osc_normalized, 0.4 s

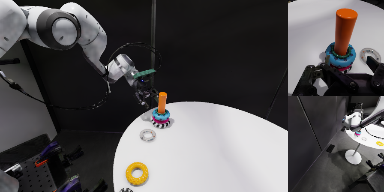R 683 -40 110, -2 -83 -55, -100 0 3, 88. Camera 186 -487 528, 60 64 -48, 72 -69 -1

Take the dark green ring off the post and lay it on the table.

[-0.001, -0.010, -0.011, -0.005, 0.005, -0.004, -1.00]
